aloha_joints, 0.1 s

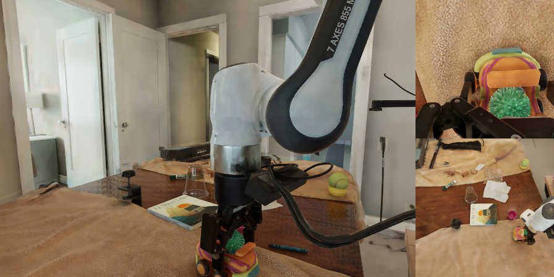R joints 10 13 14 -146 -10 158 40, 408 194 40, 0 0 -100, 12 99 0, 88. Camera 203 552 315, 59 -80 -12, -80 -59 -1
[0.166, 0.220, 0.247, -2.552, -0.166, 2.757, 0.696, 1.00]

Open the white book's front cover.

[0.143, 0.127, 0.279, -2.556, -0.099, 2.675, 0.643, 1.00]
